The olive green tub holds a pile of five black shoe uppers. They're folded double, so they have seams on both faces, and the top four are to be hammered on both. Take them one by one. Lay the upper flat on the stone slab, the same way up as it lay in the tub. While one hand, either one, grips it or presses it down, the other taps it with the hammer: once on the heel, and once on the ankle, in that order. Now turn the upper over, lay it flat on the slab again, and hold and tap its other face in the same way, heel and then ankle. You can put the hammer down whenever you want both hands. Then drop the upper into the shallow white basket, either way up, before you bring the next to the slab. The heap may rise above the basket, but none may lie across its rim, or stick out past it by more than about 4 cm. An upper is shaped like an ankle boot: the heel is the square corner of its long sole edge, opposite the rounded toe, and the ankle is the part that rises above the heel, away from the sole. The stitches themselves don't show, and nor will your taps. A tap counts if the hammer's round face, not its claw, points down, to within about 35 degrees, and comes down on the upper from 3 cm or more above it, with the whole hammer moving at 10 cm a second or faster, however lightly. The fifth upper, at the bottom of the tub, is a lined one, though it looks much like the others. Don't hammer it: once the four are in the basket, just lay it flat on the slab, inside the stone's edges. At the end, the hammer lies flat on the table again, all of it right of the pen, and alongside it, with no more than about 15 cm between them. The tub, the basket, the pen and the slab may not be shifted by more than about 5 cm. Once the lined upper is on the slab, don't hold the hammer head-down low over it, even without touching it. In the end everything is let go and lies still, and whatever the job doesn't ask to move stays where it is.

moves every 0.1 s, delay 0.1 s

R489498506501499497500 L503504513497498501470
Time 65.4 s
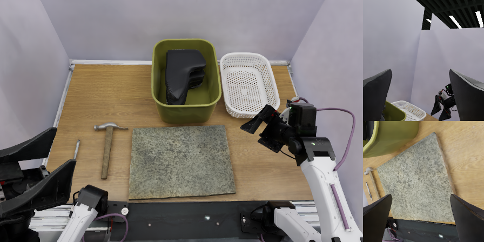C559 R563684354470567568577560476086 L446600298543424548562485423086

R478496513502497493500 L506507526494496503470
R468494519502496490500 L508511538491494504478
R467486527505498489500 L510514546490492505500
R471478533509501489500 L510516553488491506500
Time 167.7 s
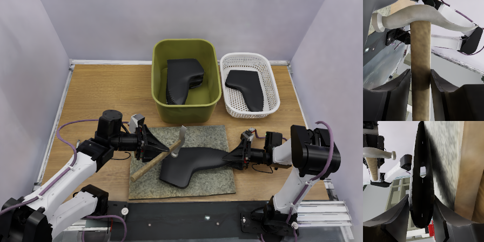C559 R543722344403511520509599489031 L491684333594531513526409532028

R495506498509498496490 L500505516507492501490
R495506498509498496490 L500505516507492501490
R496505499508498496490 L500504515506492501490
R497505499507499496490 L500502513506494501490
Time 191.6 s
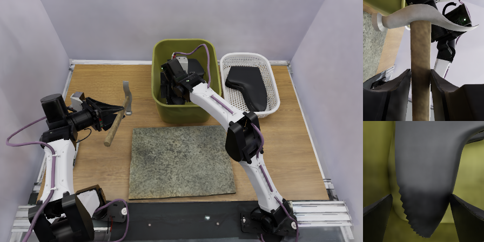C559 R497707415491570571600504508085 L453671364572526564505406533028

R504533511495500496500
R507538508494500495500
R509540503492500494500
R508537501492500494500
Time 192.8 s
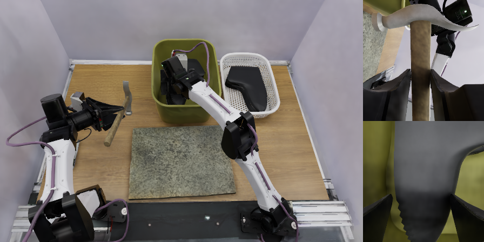C559 R497709420493569572600502508085 L453671364572526564505406533028

R501522494494499498500
R496517493495498500500
R496515493496498500500
R496513493496498500500
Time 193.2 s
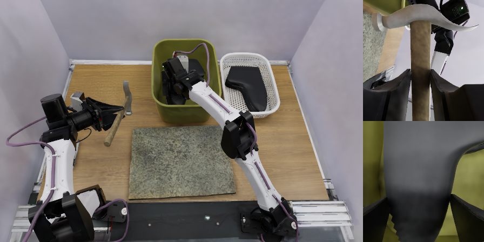C559 R499712421495570571600500507086 L453671364572526564505406533028

R496511493496498500500
R496508494497499501500
R497504496
R497501497
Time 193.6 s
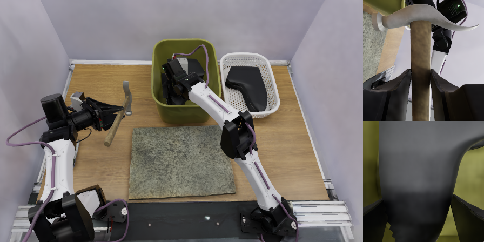C559 R499715420495573569600499508086 L453671364572526564505406533028

R498497500
R500496501
R501495502
R502494502
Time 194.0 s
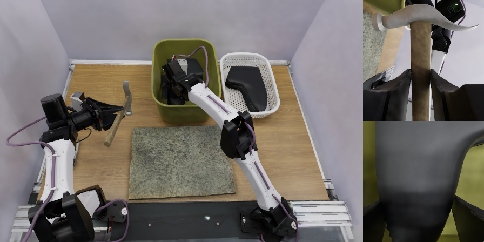C559 R498717419493574567600502509086 L453671364572526564505406533028

R502494502
R502493502
R502494502
R502493503502501499460
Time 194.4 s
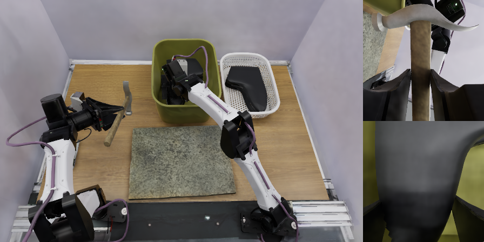C559 R498717419493574567600502509086 L453671364572526564505406533028

R502493502502501499460
R503494503502501499460
R503494503502501499460
R503494503502501499460
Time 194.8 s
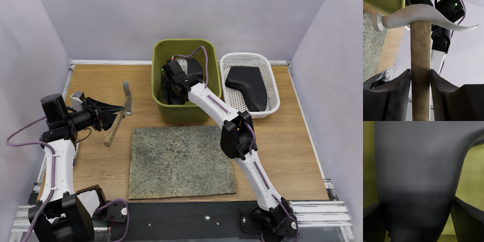C559 R497717418493574567600502509081 L453671364572526564505406533028

R503494503502501499460
R503471502508501499490
R503448502513501500490
R503426501518501501490
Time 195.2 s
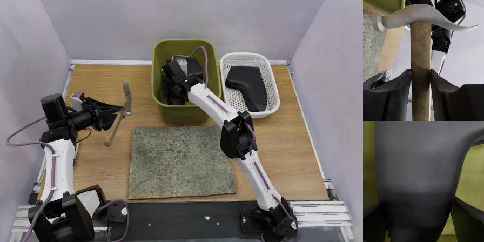C559 R498717418494574567600501508081 L453671364572526564505406533028

R501427503517500502490
R497411505521499506490
R493424506519499507490
R492416505521498508490
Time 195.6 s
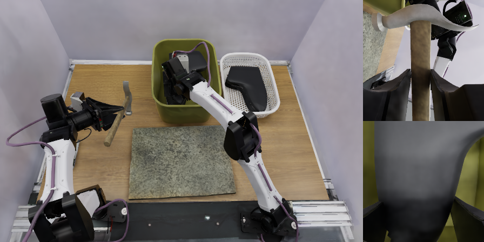C559 R501706417498568573600495507081 L453671364572526564505406533028

R491407505523498508490
R491419504521498508490
R491411499522498509490
R491423499519498510490
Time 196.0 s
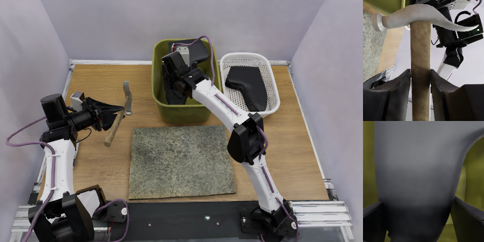C559 R501693417498560580600493507081 L453671364572526564505406533028

R493415494521498510490
R494426482519497509490
R495435471517497509490
R495445463514496509490
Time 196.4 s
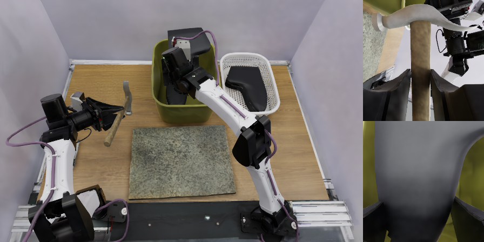C559 R501682414497553585599493508081 L453671364572526564505406533028

R493450462513496511490
R494456464513496511490
R495462464511496511490
R495464464511497511490
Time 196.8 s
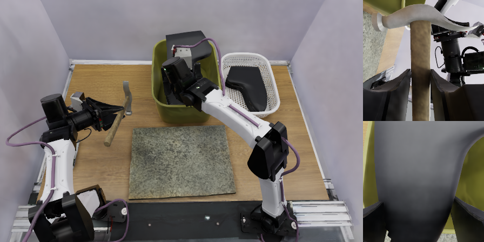C559 R502677401494550586599491512081 L453671364572526564505406533028

R494464464510497512490
R494465463510497512490
R495466462509497513490
R496468462509498513490
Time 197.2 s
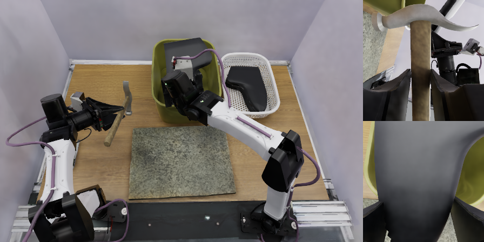C559 R502676388491549587598490516081 L453671364572526564505406533028

R497470462508498513490
R497472462508498512490
R497474461507498512490
R497476461506499512490
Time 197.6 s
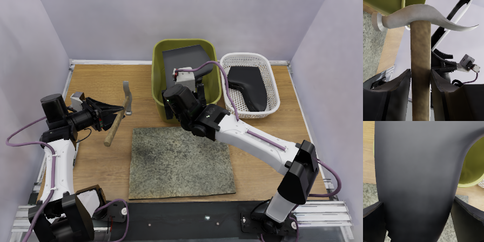C559 R503674375488547587598491519081 L453671364572526564505406533028

R498478461506499512490
R500480460505499511490
R503484459504499509490
R503485459503499508490
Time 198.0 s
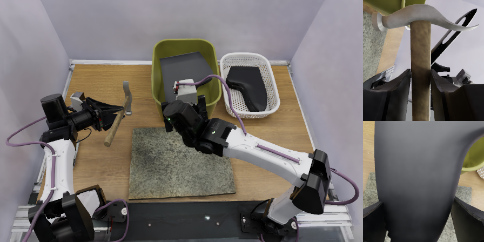C559 R502671363483544588597494522081 L453671364572526564505406533028

R504487458503499508490
R505492459502499507490
R507495459501500506490
R507499460500500506490
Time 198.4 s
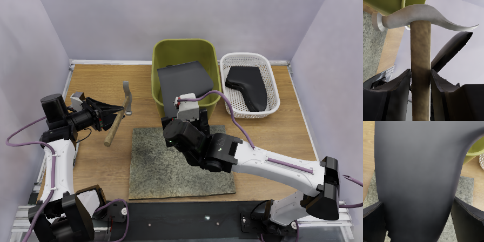C559 R502670350479543588597495526081 L453671364572526564505406533028

R507503461499500506490
R507511462498500505490
R508515464497501505490
R507520468495501505490
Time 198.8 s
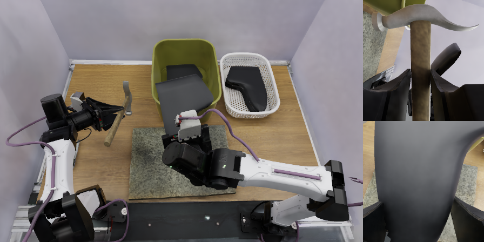C559 R502673337476545586596495529081 L453671364572526564505406533028

R507524471495501504490
R507527475494501504490
R506529477493501504490
R504532480492501505490
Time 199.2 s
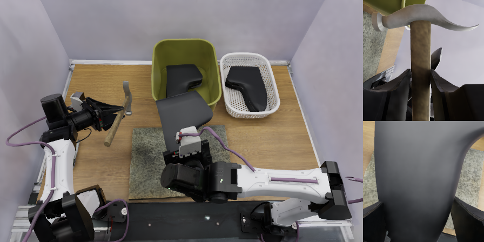C559 R504682328476550583595494530081 L453671364572526564505406533028

R502534481491501505490
R500538481490500504490
R497539481489499504490
R495541481489498504490
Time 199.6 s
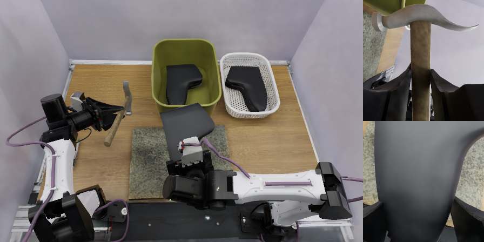C559 R506692324478555581595495529081 L453671364572526564505406533028

R493544481488498504490
R491545480488498505490
R489545480488498505490
R489544481489498506490
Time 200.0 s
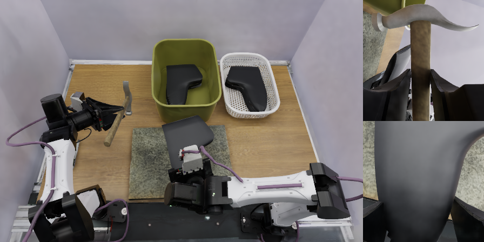C559 R508704320479562576595494530081 L453671364572526564505406533028

R489541483490498506490
R489530486492498506490
R488525489493499507490
R487521490495499507490
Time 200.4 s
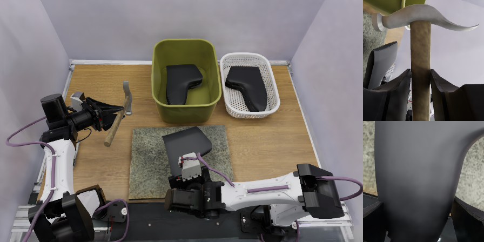C559 R508715317480567571595495532081 L453671364572526564505406533028

R490522491495499506490
R492518492496499505490
R492515493496499505490
R491512494497499506490
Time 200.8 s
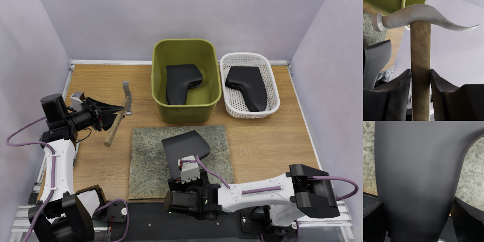C559 R507720316479569570595497532081 L453671364572526564505406533028

R492514494497499505490
R494515494497499505490
R494515495497499504490
R493514495498500505490
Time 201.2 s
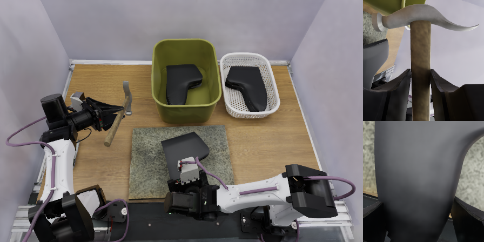C559 R507722316478569569595498532081 L453671364572526564505406533028

R493511495498500504490
R494509495498500504490
R495506495498499504490
R495504495498499505490
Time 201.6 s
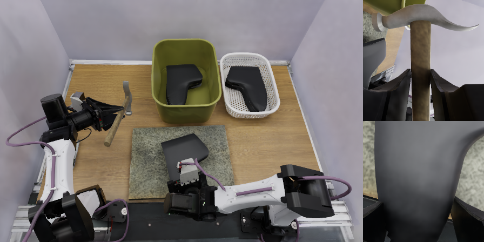C559 R507725316478569569595498532081 L453671364572526564505406533028

R495504495498499504490
R495503495498499504490
R495502496498499504490
R496501497498500503490
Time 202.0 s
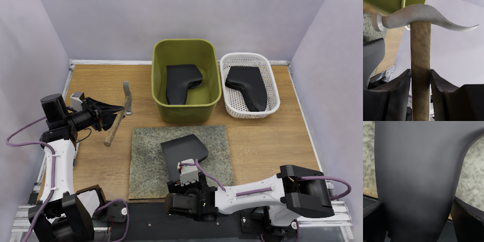C559 R506726316477569569595499532081 L453671364572526564505406533028

R498500498
R498499499
hold
hold
